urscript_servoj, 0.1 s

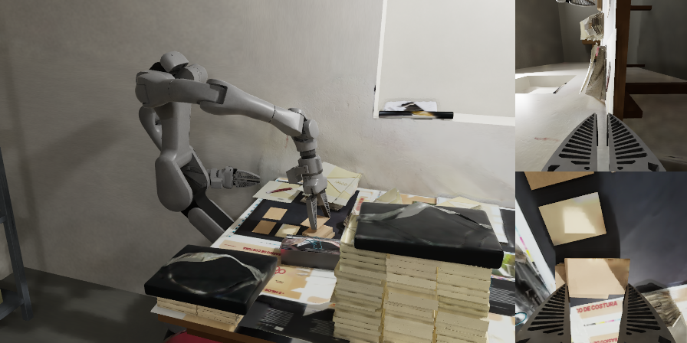R joints 14 -23 -123 -65 -12 30 53, 646 -146 58, 24 -5 -97, 23 97 1, 97. L joints 148 -1 10 -106 85 17 49, 261 240 24, 98 19 -1, -1 0 -100, 17. Camera 958 -1667 806, -32 88 -34, 94 34 0
servoj([0.2483, -0.4080, -2.1439, -1.1299, -0.2114, 0.5229, 0.9182]) # right
rq_move(49) # right
servoj([2.5819, -0.0228, 0.1766, -1.8432, 1.4908, 0.2938, 0.8570]) # left
rq_move(220) # left

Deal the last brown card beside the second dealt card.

servoj([0.3321, -0.3868, -2.2210, -1.3422, -0.1935, 0.4119, 0.8865]) # right
rq_move(51) # right
rq_move(218) # left
